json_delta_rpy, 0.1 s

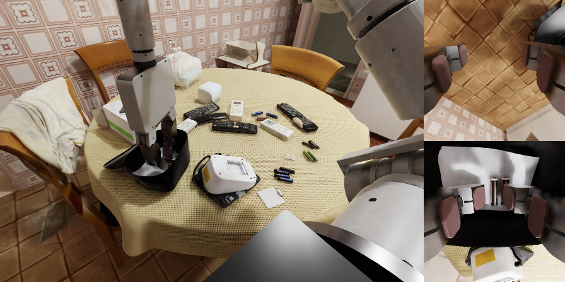R 467 -189 29, -1 0 -100, 54 -84 0, 33. L 439 433 -68, -8 -3 -100, -67 -74 7, 102. Base. Head -38 39. Camera 44 -36 451, 62 -48 -63, -61 -79 0

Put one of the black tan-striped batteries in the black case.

{"right": {"position": {"x": -0.1, "y": -1.4, "z": 1.3}, "rotation": {"roll": -0.1, "pitch": 0.1, "yaw": -0.3}, "grip": 0.39}}
